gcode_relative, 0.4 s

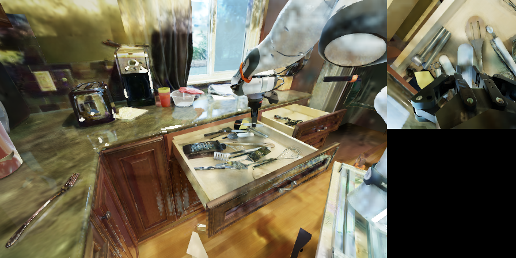R 484 -169 -46, -7 -15 -99, -42 90 -11, 26. Camera 205 602 336, 62 -62 -48, -72 -70 -3

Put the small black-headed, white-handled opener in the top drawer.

G91 G1 X-0.3 Y-0.6 Z-2.8 A0.2 B0.4 C0.0 S0.0
